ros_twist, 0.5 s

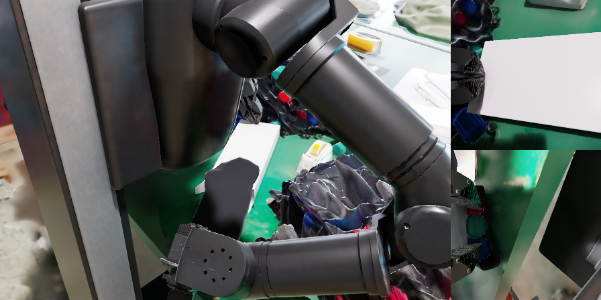R 1 -89 25, 50 44 -74, -51 85 16, 50. L 447 178 53, 34 -17 -93, -47 82 -32, 0. Camera -402 -561 716, 57 59 -57, 72 -70 0

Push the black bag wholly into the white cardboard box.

right_twist: {linear: {x: -0.016, y: -0.007, z: -0.002}, angular: {x: -0.01, y: 0.01, z: 0.01}}
right_gripper: {position: 0.050}
left_twist: {linear: {x: 0.000, y: 0.000, z: 0.000}, angular: {x: 0.00, y: 0.00, z: 0.00}}
left_gripper: {position: 0.000}
